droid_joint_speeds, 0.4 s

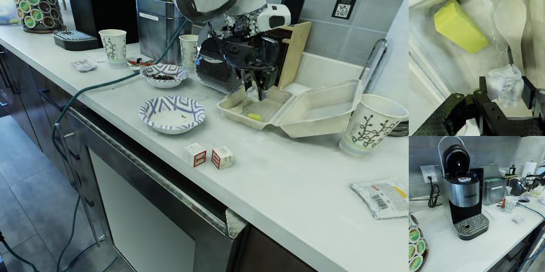R joints -25 53 -7 -63 12 139 -26, 756 -413 49, 33 -14 -93, 19 98 -8, 44. Camera 218 -685 302, 64 52 -57, 67 -74 7

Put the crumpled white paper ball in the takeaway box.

[0.00, 0.09, 0.00, 0.07, 0.00, 0.02, 0.01, 0.96]
